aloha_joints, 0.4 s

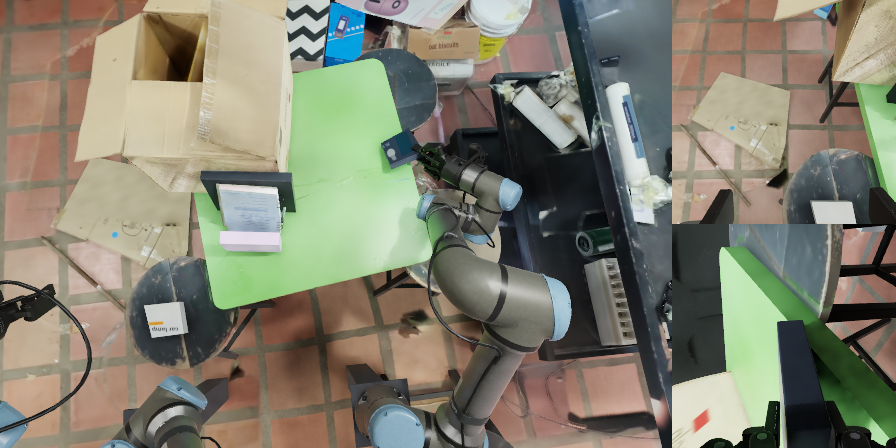R joints -110 -142 -92 3 143 55, 726 -494 91, 64 60 -48, -46 -20 -86, 31. L joints -45 -55 -110 -85 73 40, 376 378 461, 47 1 -88, 3 -100 0, 87. Camera 286 -150 1270, 20 -7 -98, -10 -99 5
[-0.782, -0.960, -1.913, -1.479, 1.270, 0.697, 1.00, -1.929, -2.480, -1.600, 0.050, 2.503, 0.962, 0.35]

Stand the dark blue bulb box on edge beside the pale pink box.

[-0.782, -0.960, -1.913, -1.479, 1.270, 0.697, 1.00, -1.927, -2.479, -1.599, 0.061, 2.503, 0.969, 0.00]
